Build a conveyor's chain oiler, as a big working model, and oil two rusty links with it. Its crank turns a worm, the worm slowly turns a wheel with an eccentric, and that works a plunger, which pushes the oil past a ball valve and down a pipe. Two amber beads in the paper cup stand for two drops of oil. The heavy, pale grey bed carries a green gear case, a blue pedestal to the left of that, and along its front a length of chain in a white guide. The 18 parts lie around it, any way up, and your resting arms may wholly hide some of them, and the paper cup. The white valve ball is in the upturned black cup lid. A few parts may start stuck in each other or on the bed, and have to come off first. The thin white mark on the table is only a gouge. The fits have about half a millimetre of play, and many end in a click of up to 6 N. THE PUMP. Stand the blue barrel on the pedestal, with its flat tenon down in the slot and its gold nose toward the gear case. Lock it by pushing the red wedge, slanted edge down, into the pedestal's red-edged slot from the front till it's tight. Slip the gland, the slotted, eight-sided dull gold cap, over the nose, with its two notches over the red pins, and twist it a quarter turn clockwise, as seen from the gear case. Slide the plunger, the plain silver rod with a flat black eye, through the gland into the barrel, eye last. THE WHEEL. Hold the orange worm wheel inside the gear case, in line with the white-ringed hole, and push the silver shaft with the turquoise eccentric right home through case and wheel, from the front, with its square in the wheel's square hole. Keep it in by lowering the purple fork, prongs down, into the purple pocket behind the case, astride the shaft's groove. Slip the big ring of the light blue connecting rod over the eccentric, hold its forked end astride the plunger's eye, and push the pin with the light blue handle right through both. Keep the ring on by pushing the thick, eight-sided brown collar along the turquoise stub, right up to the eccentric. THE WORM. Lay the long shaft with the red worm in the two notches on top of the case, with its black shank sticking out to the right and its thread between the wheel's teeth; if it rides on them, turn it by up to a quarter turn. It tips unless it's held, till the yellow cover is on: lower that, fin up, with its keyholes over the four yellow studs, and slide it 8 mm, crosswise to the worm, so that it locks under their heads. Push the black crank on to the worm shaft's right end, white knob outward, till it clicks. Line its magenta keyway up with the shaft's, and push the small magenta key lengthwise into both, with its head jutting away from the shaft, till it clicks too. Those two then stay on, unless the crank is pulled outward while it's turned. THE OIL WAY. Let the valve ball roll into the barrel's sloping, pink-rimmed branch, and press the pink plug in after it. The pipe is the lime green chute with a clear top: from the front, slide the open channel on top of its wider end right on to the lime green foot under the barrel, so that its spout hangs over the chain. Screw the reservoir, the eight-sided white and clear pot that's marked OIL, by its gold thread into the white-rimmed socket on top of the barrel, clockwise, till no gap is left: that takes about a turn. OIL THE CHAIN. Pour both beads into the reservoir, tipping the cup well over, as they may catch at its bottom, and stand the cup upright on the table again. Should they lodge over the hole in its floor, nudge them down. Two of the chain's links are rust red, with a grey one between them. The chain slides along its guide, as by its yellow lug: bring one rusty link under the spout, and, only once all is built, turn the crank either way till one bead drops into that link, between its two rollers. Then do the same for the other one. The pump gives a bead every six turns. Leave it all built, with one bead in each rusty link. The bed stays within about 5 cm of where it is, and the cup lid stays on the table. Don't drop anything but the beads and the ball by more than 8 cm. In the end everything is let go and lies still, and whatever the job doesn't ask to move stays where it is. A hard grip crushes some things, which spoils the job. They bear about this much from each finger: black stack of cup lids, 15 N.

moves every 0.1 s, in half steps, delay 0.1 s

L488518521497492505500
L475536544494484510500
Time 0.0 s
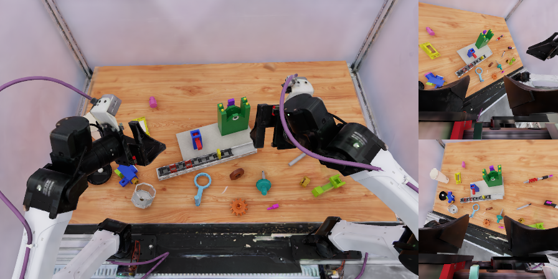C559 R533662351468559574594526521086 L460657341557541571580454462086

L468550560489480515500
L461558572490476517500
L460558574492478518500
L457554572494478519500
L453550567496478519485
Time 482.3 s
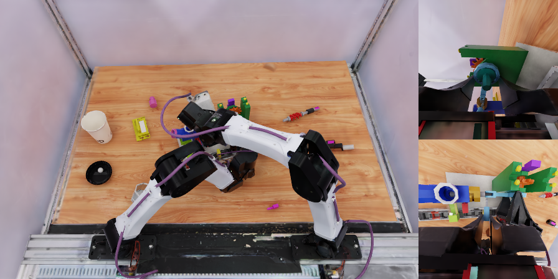C559 R498710378499577564594479528013 L516717396504501600506600498059

R496490516
R494490515503500506490 L501500503499498506490
R494490515505502507490
R494490515506502506490
R495492513506502506490
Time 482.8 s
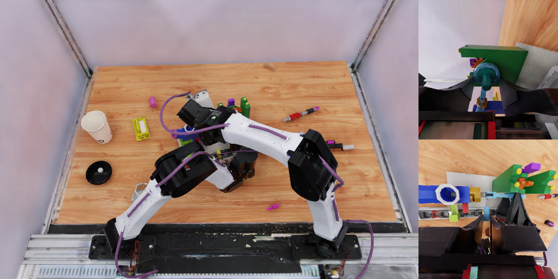C559 R498709378498578563593478530013 L516717396504501600506600499059

R495492513506502506490
R495492513506502506490
R495492513506502506490
R495492513506502506490
R493492512506502506490
R493492512506502506490
R495492513506502506490
R493492512506502506490
R496492507506502506490
R499492502506502506490
R499492497506502506490
R500490500506502506490
R501490503506502506490
R502488504506502506490
R503488506506502506490
R504488505506502506490
R504488505506502506490
R504488505506502506490
R504488505506502506490
R504488505506502506490
R504488505506502506490
R504488505507502504490
R504488505507502504490
R504488505507502504490
R504488505507502504490
R502488504507502504490
R502488505505502503490
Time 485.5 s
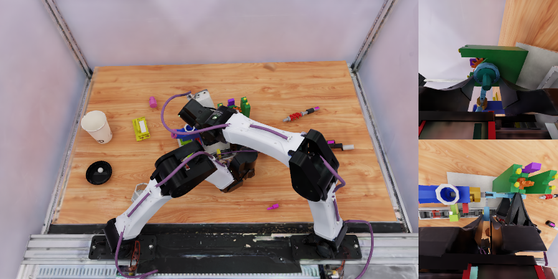C559 R498709378497578563593480530013 L516717396504501600506600499058

R502488505
R502488505
R502488505
R502490505
R500498496
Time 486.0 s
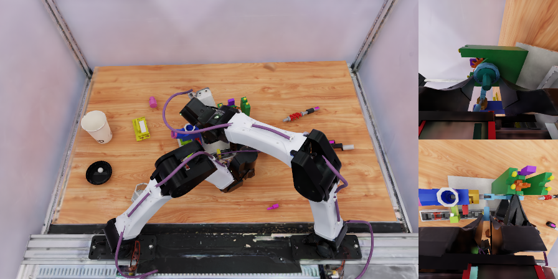C559 R499708379496577564594481528013 L516717396504501600505600499058

R501498494
R500498496
R501498494
R502496492
R505494491
R505494491
R505494491
R505494491
R505494491
R505494491
R505496491
R507496492
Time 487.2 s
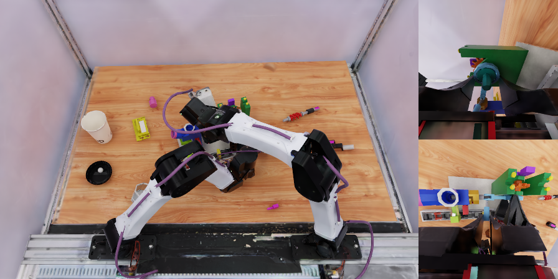C559 R499708379496576564594481528013 L516717396504501600504600498058

R507500495
R506502497
R505504498
R504508498
R504508498
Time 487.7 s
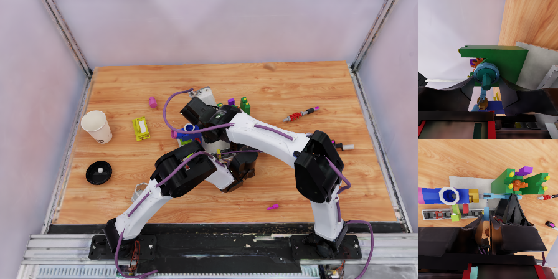C559 R499706379496576565594481528013 L516717396504501600504600498058

R504508498
R505508498
R505508498
R504508498
R502508501501500498490
R499508502505500498490
R497510505507500499490
R494510506508500502490
R494508506
R494508506
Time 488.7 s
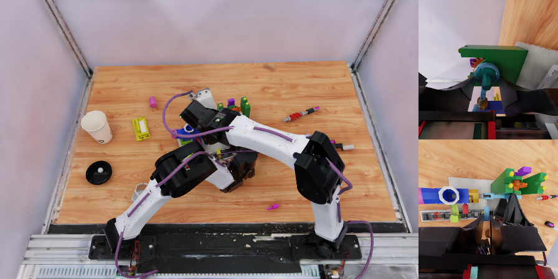C559 R499707379497574567594480527013 L516717396504501600504600498058

R494506506
R494504506
R494504506
R494504506
R495504504
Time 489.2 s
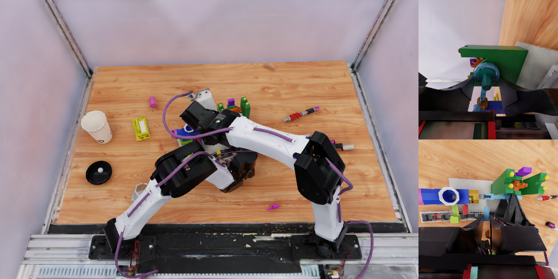C559 R499707379496573568594480527013 L516717396504501600504600498058

R498504503
R498504503
R496504502
R496502502
R496502502
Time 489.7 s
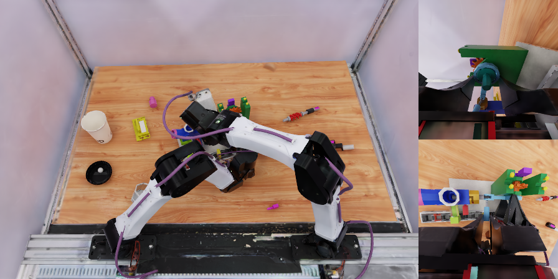C559 R498707379496573569594480527013 L516717396504501600504600498058

R496502502
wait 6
R496498507502502501490
R498496512503504502490
R499498511508504507490
R498498508513504510490
R498498508518504513490
R501496507521504516490
R499496506518504513490
R498494508514504508490
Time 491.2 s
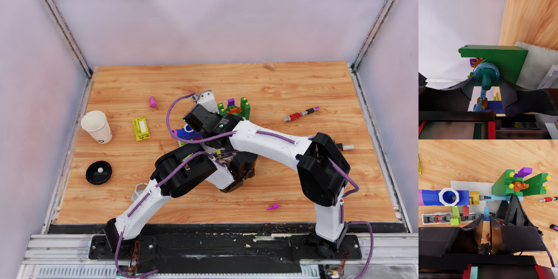C559 R499708379493570572595483526013 L516717396504501600504600498058

R498492508511504504490
R498492508510504503490
R498492508510504503490
R498492508510504503490
R498492508510504503490
R498492508510504503490
R498492508510504503490
R498492508510504503490
R498492508510504503490
R498492508510504503490
R498492508510504503490
R496488516509506505490 L501500503
R495482525510508506490 L499500502
R495482525510508506490
R495482525510508506490 L497502501
R495482525510508506490 L497500501498498503514
R493482524510508506490 L497500501498498503512
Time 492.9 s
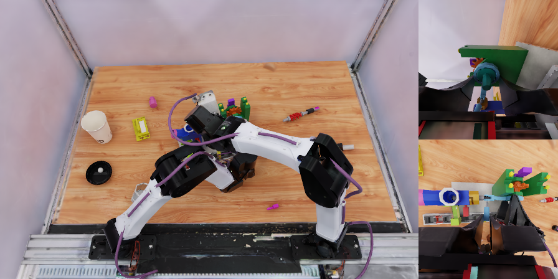C559 R499708379492569572595484526013 L516717396504501600504600498058

R495482525510508506490 L497500501498498503511
R495482525510508506490 L511496504501506503500
R493482524510508506490 L518492505501510498500
R493482524510506506490 L518490505502510497500
R493482524510506506490 L518490505501510498500
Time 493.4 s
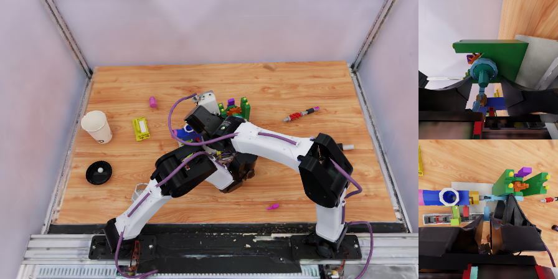C559 R499708379492569572595484526013 L513718395498503600502600497069

R495482525510506506490 L522490498502510501500
R493482524510506506490 L524490490501508503500
R493482524509508508490 L526492483499508506500
R493482524509508508490 L529492477500508509500
R493482524510506506490 L537490463499508511500
R493482524509506508490 L547486449499508511500
R493484524509506508490 L554484436498510508500
R493484524509506508490 L558482425498508508500
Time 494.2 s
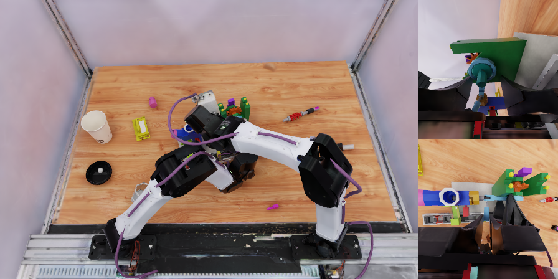C559 R499708379492569572595484526013 L512719394497504600497600496069

R493482524509506508490 L568472421499514506491
R493484524509506508490 L571464416499518506491
R493482524509506508490 L573456415500522504493
R494484522509506508490 L568444421500522500500
R493484524509506508490 L562438411502530497479
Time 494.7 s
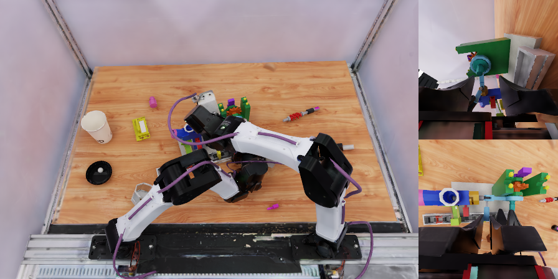C559 R499708379492569572595484526013 L518721385499507600488599493061

R493484524509506508490 L562436397503538495479
R494484522509506508490 L557442408504536493485
R493484524509506508490 L561446408505538491500
R494484522509506508490 L562446415504538489500
R494484522509506508490 L559446416504538489500
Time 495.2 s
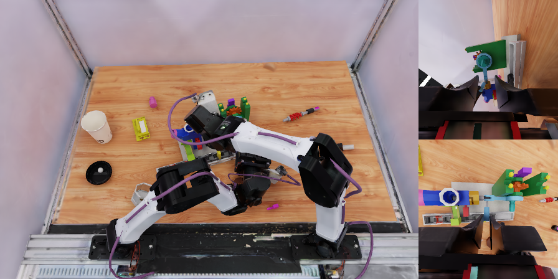C559 R499708379492569572595484526013 L521719373510509599483598493040

R494484522509506508490 L556442429505534487500
R494484522509506508490 L556440433504532484500
R494484522509506508490 L552444440504530484500
R494484522509506508490 L549446438503530486500
R494484522509506508490 L551446439503530486500
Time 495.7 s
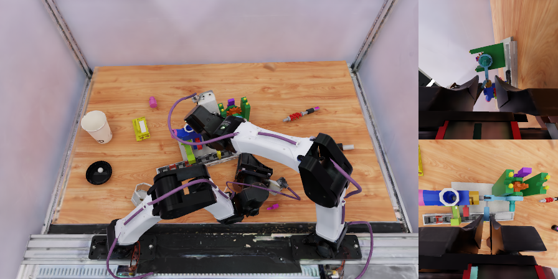C559 R499708379492569572595484526013 L524718366519510598481598494040

R494484522509506508490 L550446441503528486500
R494484522509506508490 L548446444504528484500
R494484522509506508490 L547446446503526486500
R494484522509506508490 L545448445503526486500
R494484522509506508490 L546446448503526486500
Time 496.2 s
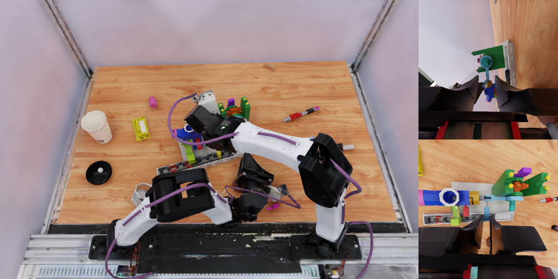C559 R499708379492569572595484526013 L525718362524510596480598495040

R494484522509506508490 L543448453503524486500
R494484522509506508490 L542450457503522486500
R494484522509506508490 L540450461504520484500
R494484522509506508490 L540450461504518484500
R494484522509506508490 L540450461504518484500
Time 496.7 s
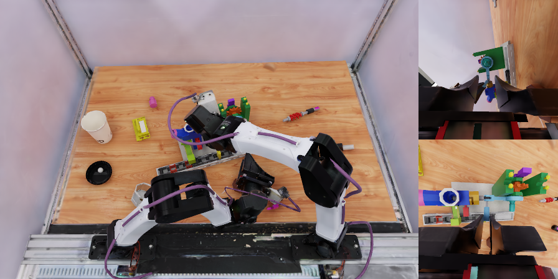C559 R499708379492569572595484526013 L526717360527510596480598495040

R494484522509506508490 L538452462503518486500
R494484522509506508490 L536456465503516486500
R494484522509506508490 L523466479503512490500
R494484522509506508490 L510484494500506496500
R494484522509506508490
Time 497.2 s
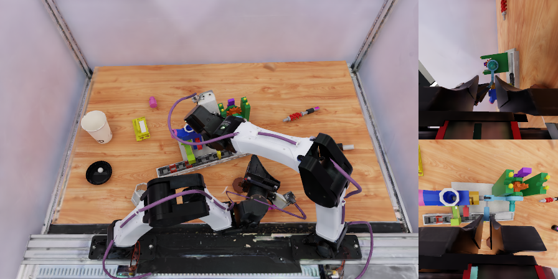C559 R499708379492569572595484526013 L531711355534506594487599498040

R494484522509506508490 L498508503
R494484522509506508490 L495506504
R494484522509506508490 L495506504
R494484522509506508490 L495506504
R494484522509506508490 L496506502
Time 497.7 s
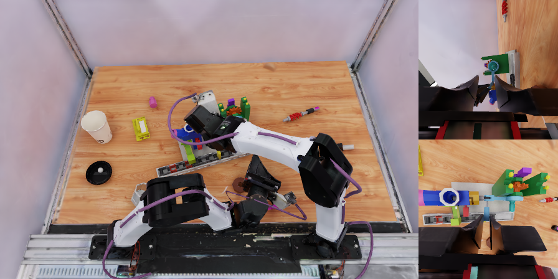C559 R499708379492569572595484526013 L531711355536506593487599498040

R494484522509506508490 L497506501
R494484522509506508490 L498504499
R494484522509506508490
R494484522509506508490
R494484522509506508490
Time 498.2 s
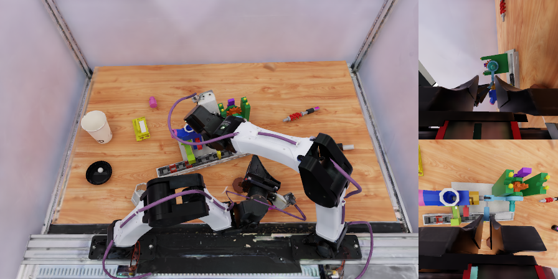C559 R499708379492569572595484526013 L531711355535507593485599498040

R494484522509506508490
R495486520520504509490
R496488516531504511490
R497490514538502514490
R497490514541502516490
R497488514541500516490
R497488514541500516490
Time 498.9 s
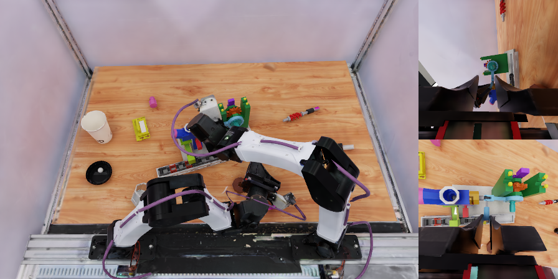C559 R499709379489560579595484525013 L531711355535507593485599498040

R497488514540498518490
R498488515539498520490
R498488515537498521490
R498486515537496521490
R497484517529498518490
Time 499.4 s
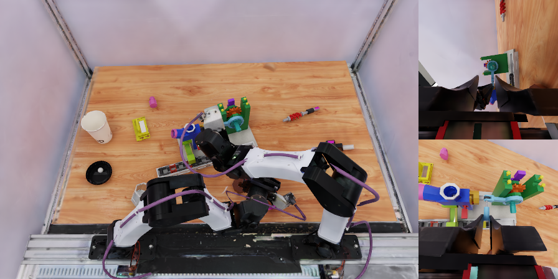C559 R499711378484543589596484525013 L531712355535507593485599498040

R496480516521498516490
R495478518514500512490
R495478518509500512490
R495478518509500512490
R495478518509500512490
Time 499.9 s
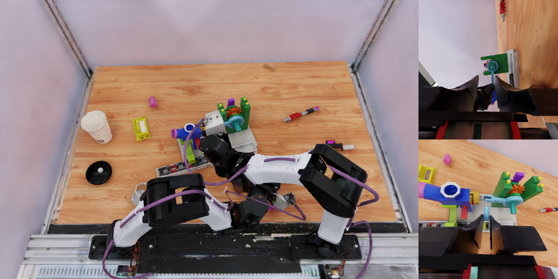C559 R499712378482537591595484525013 L531712355535507593485599498040

R495478518509500512490
R495478518509500512490
R495478518509500512490
R495478518509500512490
R495478518508500514490
R495478518508500514490
R495478518508500514490
R496476523511502513490
R498474529511502513490
R498474529511502513490
R496470532513504514490
R495468536513504514490
R495464541513504517490
R496462544513506517490
R496462544513506517490
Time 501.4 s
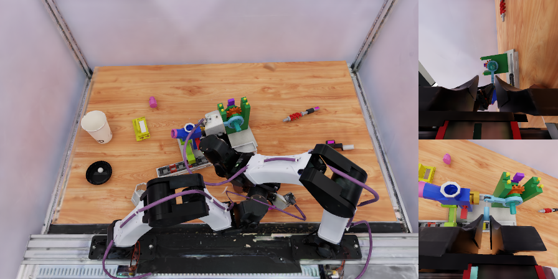C559 R499712378482537591595483525013 L531712355535507593485599498040

R496462544513506517490
R496462544513506517490
R496462544513506517490
R496462544513506517490
R496462544513506517490
R496462544513506517490
R496460544513506517490
R496460544512506519490
R494462543512506519490
R494462543512506519490
R496460544512506519490
R496462544512506519490
R500500500500500500490
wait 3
R500490512504500505490
R500480521507500508490
R496460539512502516490
R494442556517506523490
R492442555517506523490
R492442555517506523490
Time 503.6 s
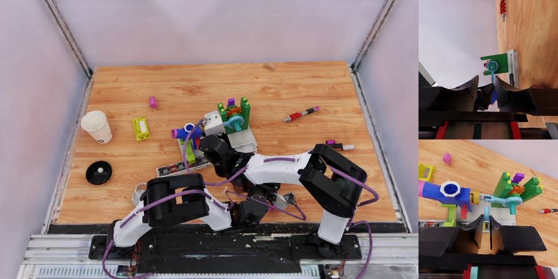C559 R499712378482537591595481526013 L531711355535507593486599498040

R491452548514504520490
R493460542511502518490
R493466537510502515490
R494470536508500514490
R494476531507500511490
R493480528506498510490
R492484526504498509490
R494490522503498506490
R494488522502498508490
R494488522502498508490
R494488522502498508490
R494488522502498508490
R494488522502498508490
R494488522502498508490
R494488522502498508490
R494488522502498508490
R494488522502498508490
R494488522502498508490
R494488522502498508490
R494488522502498508490
R494488522502498508490
R502488517506512506490
R508488514507522504490
R511488513508524502490
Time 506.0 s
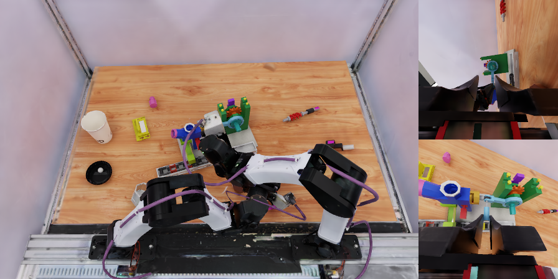C559 R499712378483537591595480526013 L531711355535507593486599498040

R511490513511532504490
R513490514514538503490
R511490513514542503490
R510488515513542505490
R514484520509534508490
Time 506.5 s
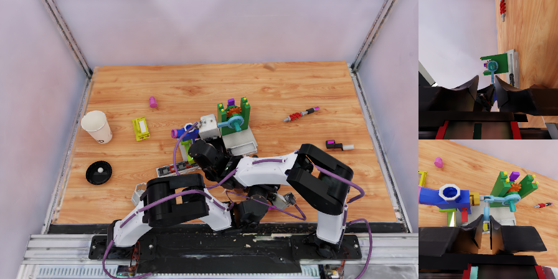C559 R498712378496532595597479511013 L531711355535507593486599498040

R518480524508526509490
R521478528507520508490
R521478528507516508490
R521478528506516506490
R521478528506514506490
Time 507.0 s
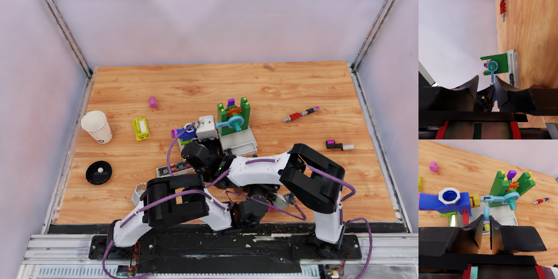C559 R497712378502530595598480504013 L531711355535507593486599498040

R521478528506514506490
R521478528506514506490
R522478526506514506490
R521478528506514506490
R521478528506514506490
R521478528506514506490
R522478526506514506490
R522480526506514506490
R521478528506514506490
R522478526506514506490
R519482522504498505490
R518484517502482504490
R520482518499470502490
R520480518495460502490
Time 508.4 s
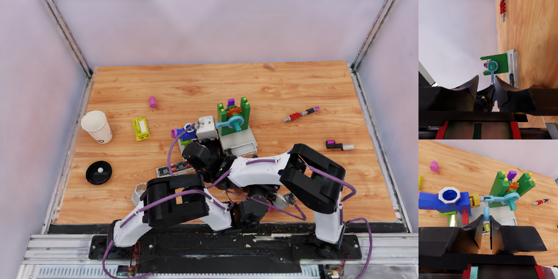C559 R498712378500529596598479507013 L531711355535507593486599498040

R517476523491456500490
R513472526492454498490
R510472526497464501490
R508472527502474505490
R500478525502492508490
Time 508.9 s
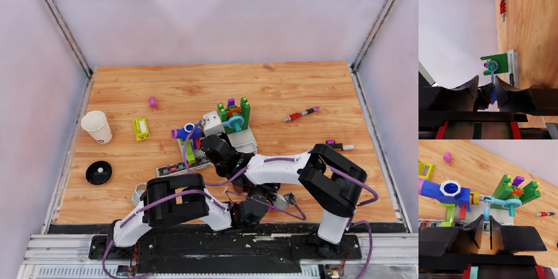C559 R500712379480536591593477530013 L531711355535507593486599498040

R494480522503506511490
R491488511501510507490
R493488508502510505490
R493488508502508505490
R494488506502504505490
